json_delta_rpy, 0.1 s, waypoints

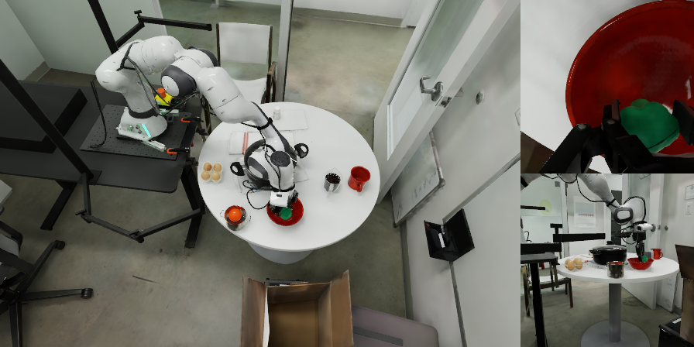R 659 -339 59, 11 -5 -99, 79 61 5, 48. Camera 607 -929 1171, -5 57 -82, 99 10 1

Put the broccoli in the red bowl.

{"arm": {"position": {"x": 6.1, "y": -1.2, "z": -19.7}, "rotation": {"roll": -0.6, "pitch": -0.2, "yaw": -0.4}, "grip": 0.10}}
